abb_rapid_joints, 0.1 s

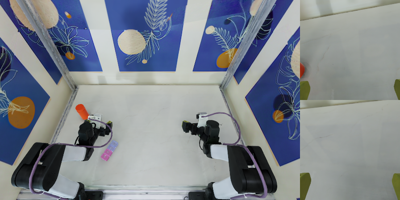R joints -1 89 23 40 -15 4, 386 -271 86, 87 25 -42, 19 -96 -18, 93. L joints -5 91 21 48 -2 6, 387 275 89, 92 -5 -38, -10 -99 -10, 93. Camera -73 -30 860, 63 1 -78, 0 -100 -1
T_ROB_R: MoveAbsJ [-1.2,88.9,23.3,39.9,-15.3,4.3], vmax, fine, tool0;
T_ROB_R: g_MoveTo 92.8;
T_ROB_L: MoveAbsJ [-5.1,90.8,20.6,47.8,-1.6,6.0], vmax, fine, tool0;
T_ROB_L: g_MoveTo 92.8;

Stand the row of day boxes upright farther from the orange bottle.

T_ROB_L: MoveAbsJ [-5.2,89.0,20.8,45.0,-1.3,6.2], vmax, fine, tool0;
